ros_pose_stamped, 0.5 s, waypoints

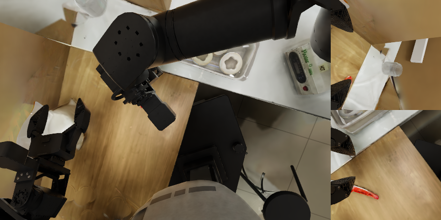R 342 7 81, 0 0 -100, -32 95 0, 43. L 367 221 197, 79 -13 -60, -17 -99 -1, 92. Camera 281 -103 700, -6 15 -99, -35 -93 -12
right_pose: {position: {x: 0.3420, y: 0.0067, z: 0.0809}, orientation: {x: -0.164, y: 0.986, z: 0.000, w: 0.000}}
right_gripper: {position: 0.0433}
left_pose: {position: {x: 0.3670, y: 0.2212, z: 0.1974}, orientation: {x: 0.892, y: -0.077, z: 0.444, w: 0.035}}
left_gripper: {position: 0.0924}

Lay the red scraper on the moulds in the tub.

right_pose: {position: {x: 0.3472, y: 0.0875, z: 0.0496}, orientation: {x: -0.094, y: 0.996, z: -0.001, w: 0.002}}
right_gripper: {position: 0.0436}
